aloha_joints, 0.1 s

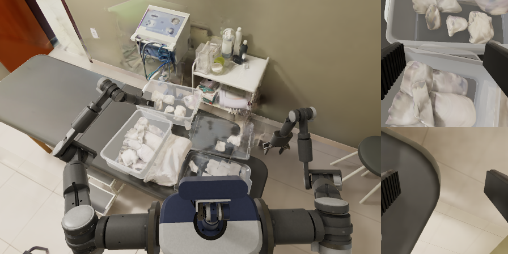R joints -58 64 89 -103 33 134 11, 453 -412 117, -4 2 -100, -2 -100 -2, 75. L joints -153 -64 140 -87 135 -82 152, 692 287 301, 55 -16 -82, -27 -96 1, 69. Camera -134 47 1276, 56 0 -83, -3 -100 -2
[-2.665, -1.113, 2.440, -1.519, 2.354, -1.438, 2.649, 0.92, -1.016, 1.124, 1.546, -1.794, 0.573, 2.345, 0.196, 1.00]

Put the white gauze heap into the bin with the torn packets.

[-2.695, -1.020, 2.399, -1.587, 2.276, -1.496, 2.681, 1.00, -1.016, 1.124, 1.546, -1.794, 0.573, 2.345, 0.196, 1.00]
